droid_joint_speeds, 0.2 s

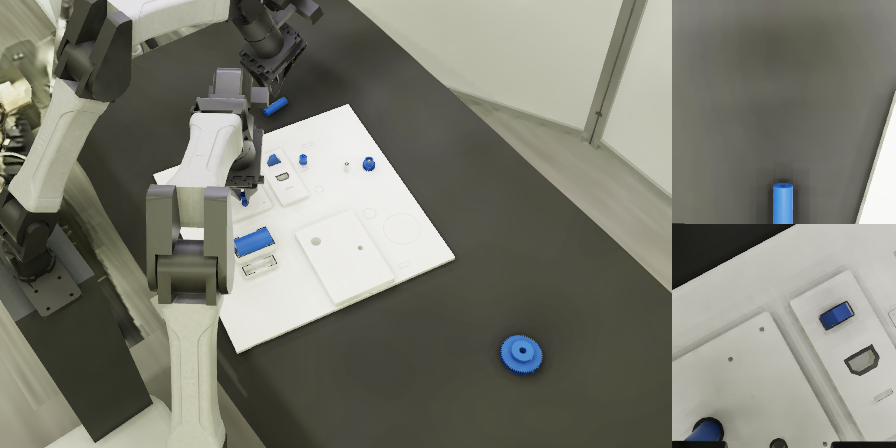R joints 49 130 111 -47 0 0, 326 125 54, 27 29 -92, 75 -66 1, 9. L joints 5 133 118 -53 0 0, 500 292 61, 37 3 -93, 8 -100 0, 25. Camera -62 -598 1098, 37 45 -81, 78 -63 0

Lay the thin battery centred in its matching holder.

[0.00, 0.01, -0.05, 0.06, 0.00, 0.00, 1.00, 0.00, 0.14, 0.14, -0.03, 0.02, -0.01, 0.66]
